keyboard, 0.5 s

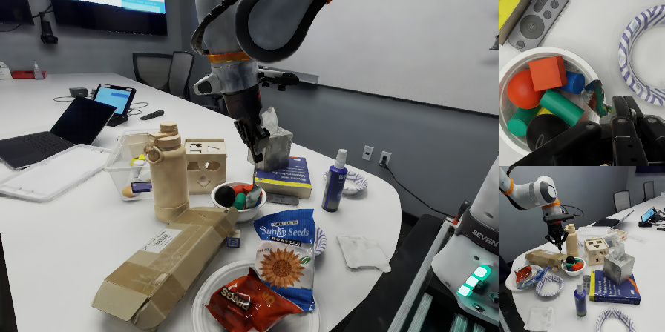R 34 236 545, 29 95 12, 45 -2 -89, 3. Camera 444, 2 43 90, 100 -6 0

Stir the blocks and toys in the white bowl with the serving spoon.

> d3 f9 s5 i3 j2 x3
